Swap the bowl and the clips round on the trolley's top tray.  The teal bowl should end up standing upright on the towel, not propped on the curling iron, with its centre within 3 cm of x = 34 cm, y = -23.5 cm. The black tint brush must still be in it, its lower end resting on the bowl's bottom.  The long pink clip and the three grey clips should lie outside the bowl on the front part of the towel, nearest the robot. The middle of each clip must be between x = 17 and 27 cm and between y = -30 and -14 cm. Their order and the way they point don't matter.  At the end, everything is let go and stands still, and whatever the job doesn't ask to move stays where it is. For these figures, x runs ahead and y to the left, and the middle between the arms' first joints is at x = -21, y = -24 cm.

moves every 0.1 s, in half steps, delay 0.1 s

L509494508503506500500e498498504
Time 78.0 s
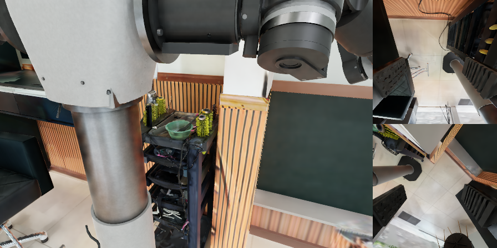C524 R590528436498600503596501530080e621525395 L394586527499600497593500464080e399571466

L536478522509522498500e497492515
L569452542516544497500e492484532
L597430550522562498500e488474548
L618420544524574501500e484468557
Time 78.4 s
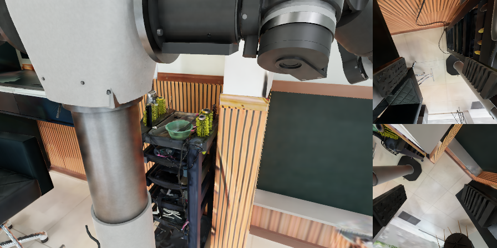C524 R590528436498600503596501530080e621525395 L405579534502600507582502443080e397568471

L629420527524582504500e480462562
L629430504520586509500e480458562
L617446483517584515500e482456558
L599464467514576517500e484456551
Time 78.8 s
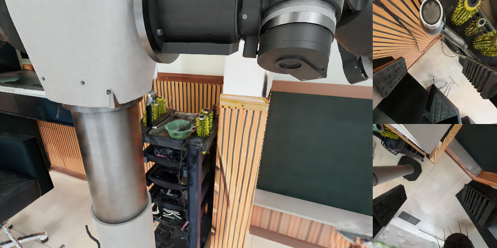C524 R590528436498600503596501530080e621525395 L432564538508598520533516407080e394561483

L574482461508562519500e487462541
L549494466504546517500e489470532
L525500477503526510500e494482518
L508502491501510504500e497496505
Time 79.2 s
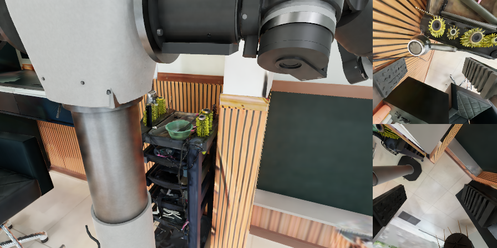C524 R590528436498600503596501530080e621525395 L447560531506597523491523403080e391553491

L502504496
hold
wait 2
L525510493497506500500e508496501
L585530478490520498500e522480505
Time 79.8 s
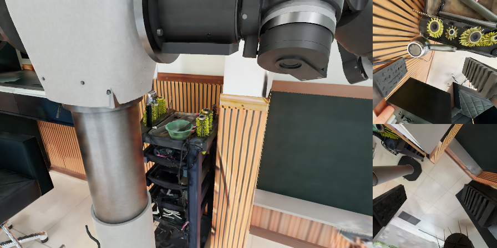C524 R590528436498600503596501530080e621525395 L448560530505597523488523403080e391552492

L643554454480532498500e538462513
L665572434475534497500e550448514
L652574424472526497500e551444513
L615566433475516497500e543452509
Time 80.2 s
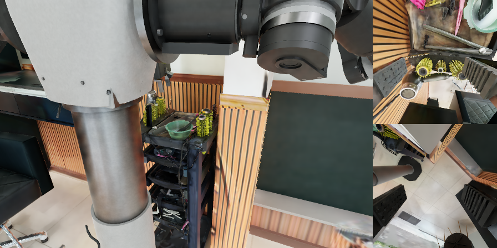C524 R590528436498600503596501530080e621525395 L477573519512599505468509406080e398545494

L569542458484508500500e529468505
L524516486496502501500e514486502
L506502498
hold
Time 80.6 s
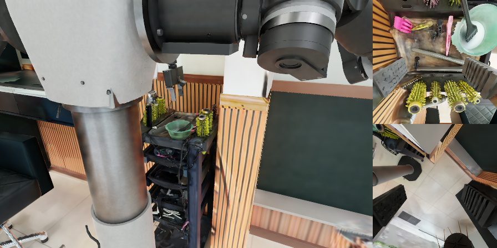C524 R590528436498600503596501530080e621525395 L490580512513599495463500407080e403539495

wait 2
R500518497497502500500e504508489
R500566490490504500500e516526462
R499630470482508499500e530548422
R496682437472512500500e538558385
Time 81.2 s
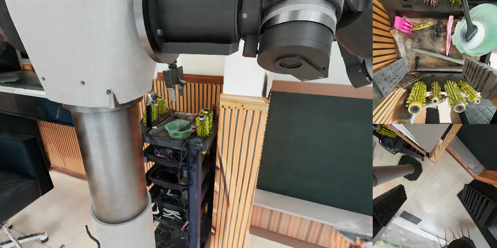C524 R589537435497600499596503527080e623528389 L490580512513599495463500407080e403539495

R487714395461514503500e539554361
R479720353457514507500e537542348
R472702322457514507500e532524348
R469666315459514507500e525506365
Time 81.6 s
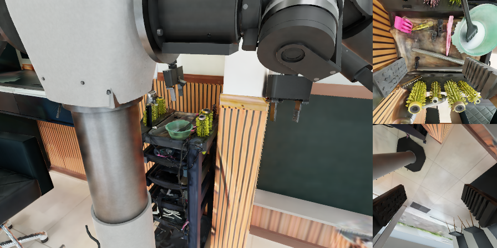C524 R584579414492597476598512516080e630537364 L490580512513599495463500407080e403539495

R471618336465512508500e517494394
R481566390477508503500e510492436
R494524451490502500500e504496473
R500504490
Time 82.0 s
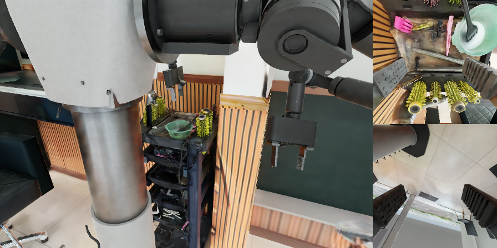C524 R579600387486590458598518505080e633537345 L490580512513599495463500407080e403539495

hold
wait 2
R494502502e498504504
R475506510501492502500e489520522
R449512523502482506500e474538547
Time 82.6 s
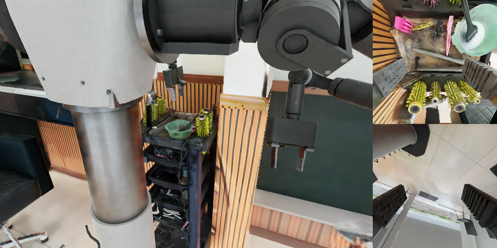C524 R578600387486590458598518507080e632539346 L490580512513599495463500407080e403539495

R422514537503474507500e458554572
R401512546508466507500e443564592
R385506551511460507500e426566609
R372498554511456507500e412560620
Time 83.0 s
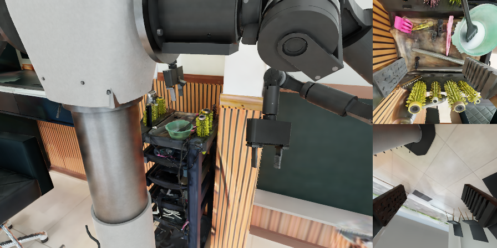C524 R562603394492591459594521527080e623549361 L490580512513599495463500407080e403539495

R365490555514454504500e397550627
R365482555518454503500e388538626
R368472550520454502500e383526620
R379466541518458501500e385512605
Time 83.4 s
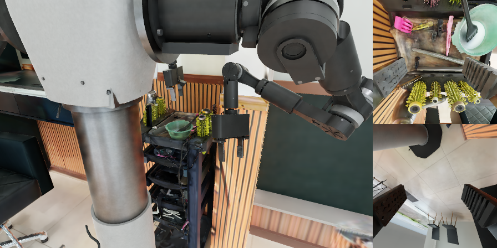C524 R536601404503595467580517557080e603558384 L490580512513599495463500407080e403539495

R389464535517462499500e390502593
R409466527517468499500e404496575
R430472518514476499500e427494553
R456482509509486498500e454494532
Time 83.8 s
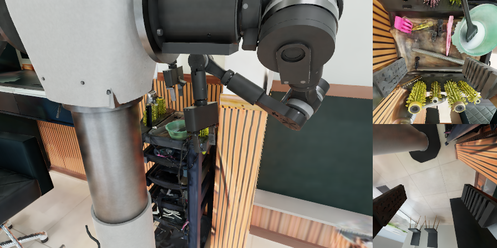C524 R517595411511598481563508577080e584560401 L490580512513599495463500407080e403539495

R483492504503494500500e482496512
R496498501
hold
hold
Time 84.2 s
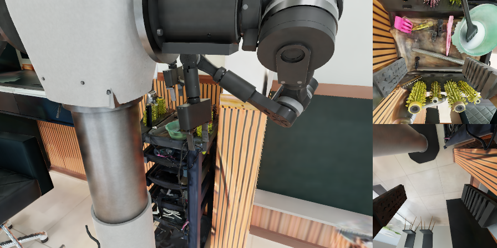C524 R513593412512598484560506580080e578559405 L490580512513599495463500407080e403539495

hold
R493502511503502500500e494500502
R473508537508508501500e475502510
R448516570514514499500e452502520
R427518597520520499500e429502526
R413518616524524498500e411500530
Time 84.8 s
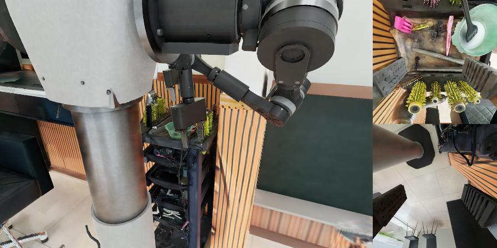C524 R506596423512599491566499575080e572559408 L490580512513599495463500407080e403539495

R411514625527526496500e401496530
R411508625529524495500e396492527
R419504616528522493500e398490523
R429498600525518493500e404486518
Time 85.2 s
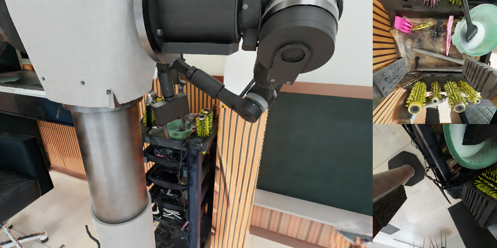C524 R490599450516598510578481559080e553558413 L490580512513599495463500407080e403539495

R441494580521514494500e418486512
R455492559516510495500e437488507
R472494533510506497500e460492504
R487496513e484496503
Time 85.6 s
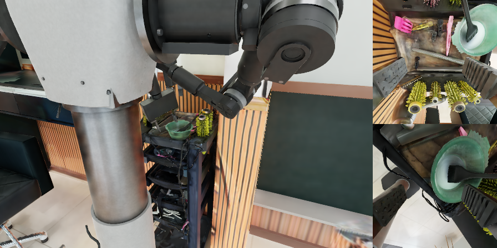C524 R480598466523595522582469548080e539556416 L490580512513599495463500407080e403539495

R497498503
hold
hold
hold
R503512503500500500460
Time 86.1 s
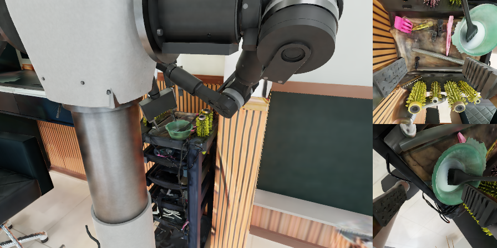C524 R479598467523595523583469547080e537556416 L490580512513599495463500407080e403539495

R505522506500500500460
R505526506499500498464
R506528508499500498483
R506528508500498500492
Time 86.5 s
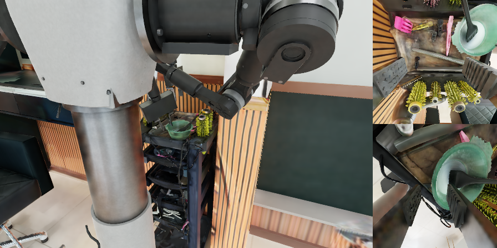C524 R480602468523595523583469547034e537557415 L490580512513599495463500407080e403539495

R508528507
R508528507
R507524505e508496504
R505520503e509494505
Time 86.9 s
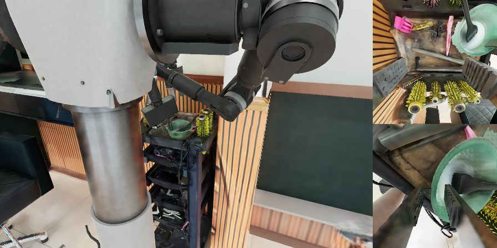C524 R481608470522595523582469547029e539558414 L490580512513599495463500407080e403539495

R507510505499500498471
R503502500499500498471
R500500500500500500487
hold
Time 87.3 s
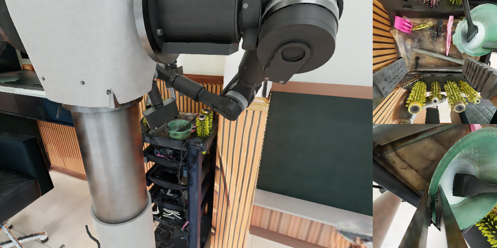C524 R482610470523595523582469547004e540557415 L490580512513599495463500407080e403539495

hold
hold
R498488501
R498476501
R498472501
